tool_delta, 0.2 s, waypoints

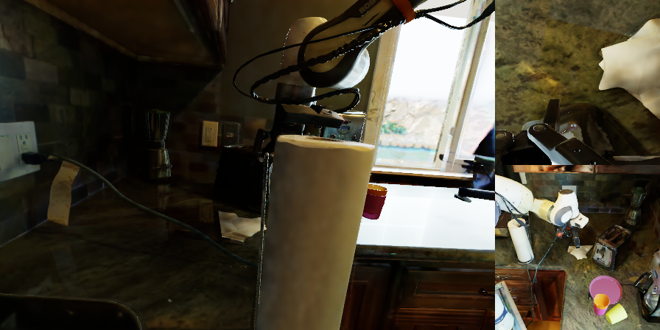R 92 138 601, -7 99 12, -97 -3 -25, 88. Camera 302, 2 20 98, 100 -8 0

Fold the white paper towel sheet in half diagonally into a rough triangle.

R499501502498500499501
